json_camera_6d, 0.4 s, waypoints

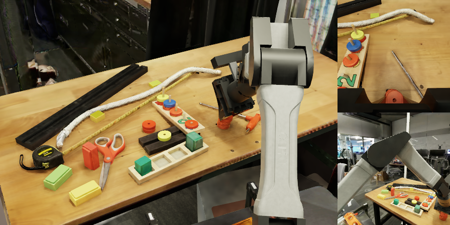R 162 10 1105, -33 24 92, 89 -26 38, 33. Camera 669, 0 -83 -57
{"arm": {"position": [0.162, 0.010, 1.105], "rotation": [-0.330, -0.936, 0.125, 0.886, -0.261, 0.383], "gripper": 0.033}}

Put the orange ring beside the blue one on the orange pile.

{"arm": {"position": [0.159, 0.008, 1.104], "rotation": [-0.334, -0.936, 0.115, 0.882, -0.267, 0.389], "gripper": 0.028}}
